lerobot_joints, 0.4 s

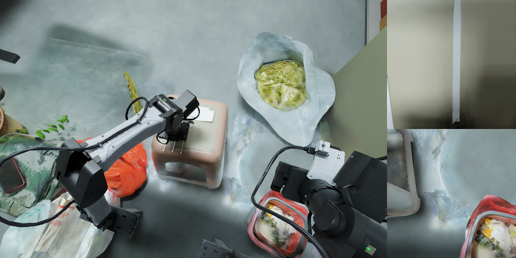R joints -14 77 100 -84 -5 -12, 275 -276 714, 49 -2 -87, 0 -100 2, 93. L joints -23 110 90 -67 -2 -31, 346 88 496, 6 2 -100, 12 -99 -1, 1. Camera 127 -57 1199, 36 12 -93, 32 -95 0
{"right_j1.pos": -13.7, "right_j2.pos": 77.1, "right_j3.pos": 100.3, "right_j4.pos": -84.4, "right_j5.pos": -5.5, "right_j6.pos": -12.3, "right_grip.pos": 99, "left_j1.pos": -23.3, "left_j2.pos": 109.6, "left_j3.pos": 89.8, "left_j4.pos": -66.8, "left_j5.pos": -2.2, "left_j6.pos": -31.0, "left_grip.pos": 1}

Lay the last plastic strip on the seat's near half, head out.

{"right_j1.pos": -13.5, "right_j2.pos": 77.4, "right_j3.pos": 100.0, "right_j4.pos": -84.2, "right_j5.pos": -6.1, "right_j6.pos": -12.5, "right_grip.pos": 100, "left_j1.pos": -23.3, "left_j2.pos": 109.6, "left_j3.pos": 89.9, "left_j4.pos": -66.8, "left_j5.pos": -2.2, "left_j6.pos": -31.0, "left_grip.pos": 0}
